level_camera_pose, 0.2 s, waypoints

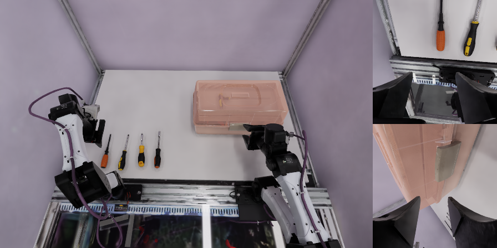R 244 751 423, -4 58 82, 4 82 -58, 46. L -407 764 376, -10 97 20, 99 10 -1, 73. Camera 944, -1 85 52, 100 1 0
R561688356496558582504582442046 L398691344490597520599510499073

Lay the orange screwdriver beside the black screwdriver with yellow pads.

R561688356496558581504582442046 L399691342491598516600509499074
